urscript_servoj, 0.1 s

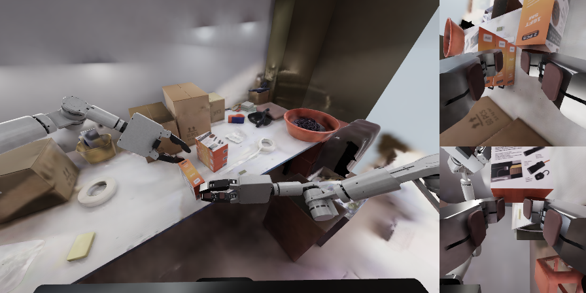R joints -27 57 144 91 43 43 -86, 433 86 97, 1 100 -6, 4 -6 -100, 45. L joints -10 46 15 -65 35 -65 -44, 616 179 146, 14 -73 -67, -51 52 -68, 45. Torso joints 121. Base. Camera 56 2 638, 79 1 -62, -1 -100 -2
servoj([-0.4758, 0.9959, 2.5126, 1.5835, 0.7532, 0.7543, -1.4955]) # right
rq_move(141) # right
servoj([-0.1694, 0.8051, 0.2537, -1.1296, 0.6187, -1.1405, -0.7707]) # left
rq_move(143) # left
set_torso([0.121])
set_base([0.000, 0.000, 0.0000])

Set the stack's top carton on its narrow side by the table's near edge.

servoj([-0.4952, 0.9965, 2.5185, 1.5850, 0.7630, 0.7584, -1.5115]) # right
servoj([-0.1655, 0.8045, 0.2532, -1.1289, 0.6183, -1.1429, -0.7608]) # left
rq_move(145) # left
set_base([0.000, 0.000, -0.0003])
